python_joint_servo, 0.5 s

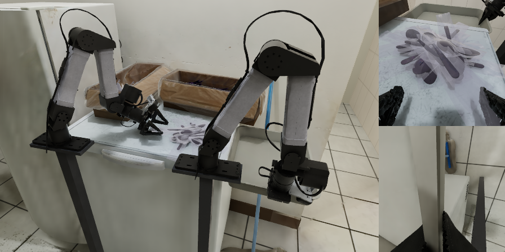R joints -93 117 33 -7 -24 1, 54 -495 -54, 40 -1 -92, -91 8 -40, 10. L joints -35 120 27 56 43 24, 226 -35 46, 8 -90 -42, -99 -11 4, 94. Camera -574 -360 542, 84 22 -50, 25 -97 0
right.servo_j([-1.621, 2.038, 0.576, -0.117, -0.422, 0.023])
right.gripper.move(0.010)
left.servo_j([-0.614, 2.088, 0.480, 0.981, 0.757, 0.427])
left.gripper.move(0.094)

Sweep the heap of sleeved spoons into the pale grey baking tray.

right.servo_j([-1.615, 2.044, 0.565, -0.097, -0.408, 0.012])
right.gripper.move(0.000)
left.servo_j([-0.618, 2.144, 0.512, 1.033, 0.730, 0.414])
